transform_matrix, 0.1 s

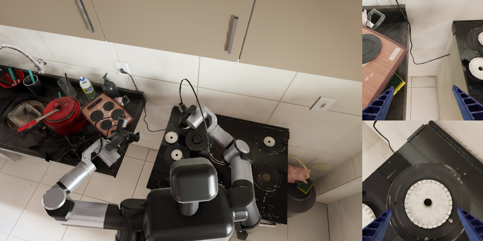R 578 -57 37, 47 23 -85, 44 -90 0, 95. L 481 262 170, 73 -27 -63, -35 -94 -1, 87. Camera -141 22 1251, 52 -4 -85, -10 -99 -2
right matrix: 0.766 0.437 0.471 0.578 0.373 -0.899 0.228 -0.057 0.524 0.001 -0.852 0.037; gripper: 0.095
left matrix: 0.585 -0.349 0.732 0.481 -0.222 -0.937 -0.269 0.262 0.780 -0.005 -0.626 0.170; gripper: 0.087

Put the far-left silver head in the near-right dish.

right matrix: 0.703 0.555 0.445 0.550 0.472 -0.832 0.293 -0.025 0.533 0.004 -0.846 0.058; gripper: 0.096
left gripper: 0.086
